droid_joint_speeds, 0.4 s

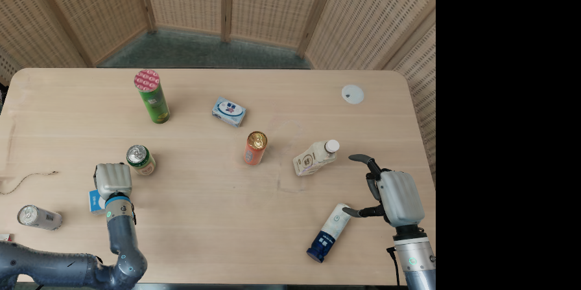R joints 15 -66 6 -91 -83 77 8, 391 -335 254, 32 76 -56, 91 -7 41, 104, tips -23 66 135, -33 160 136, -38 86 86, -50 82 73, -63 83 57. L joints -57 -108 -21 -87 3 94 79, 404 233 82, -4 14 -99, 97 26 0, 90, tips -1 71 137, 8 154 141, 18 81 83, 34 79 73, 50 86 61. Camera 216 -49 910, 37 1 -93, 3 -100 0

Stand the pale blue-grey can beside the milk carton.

[0.00, 0.00, 0.00, 0.00, 0.00, 0.00, 0.00, 0.01, 0.000, 0.000, 0.000, 0.000, 0.000, 0.000, 0.000, 0.000, 0.000, 0.000, 0.000, 0.000, 0.000, 0.000, 0.000, 0.01, -0.09, 0.04, 0.19, 0.01, -0.08, -0.02, 0.05, 0.000, 0.000, 0.000, 0.000, 0.000, 0.000, 0.000, 0.000, 0.000, 0.000, 0.000, 0.000, 0.000, 0.000, 0.000]
